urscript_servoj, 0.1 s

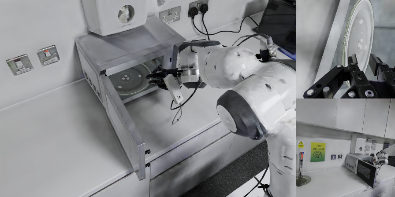R joints 33 22 -41 -119 113 133 -36, 712 21 98, 74 49 -47, 39 25 88, 28. Camera -6 468 869, 58 -35 -73, -52 -86 0
servoj([0.5682, 0.3834, -0.7114, -2.0818, 1.9674, 2.3229, -0.6207])
rq_move(173)

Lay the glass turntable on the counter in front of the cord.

servoj([0.5703, 0.4051, -0.7135, -2.0796, 1.9578, 2.3498, -0.6070])
rq_move(175)
